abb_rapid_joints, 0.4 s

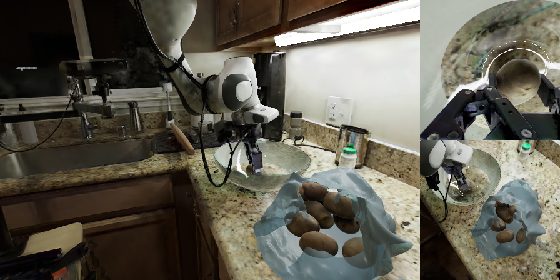R joints 11 28 1 -112 -14 149 48, 643 119 48, 16 -9 -98, 43 90 -1, 51. Camera 226 -359 361, 45 84 -31, 88 -48 -3
MoveAbsJ [11.0,28.1,0.7,-112.2,-13.5,149.1,48.1], vmax, fine, tool0;
g_MoveTo 51.3;

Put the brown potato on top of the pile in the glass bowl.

MoveAbsJ [11.6,29.9,0.1,-110.2,-16.0,149.9,51.5], vmax, fine, tool0;
g_MoveTo 11.3;
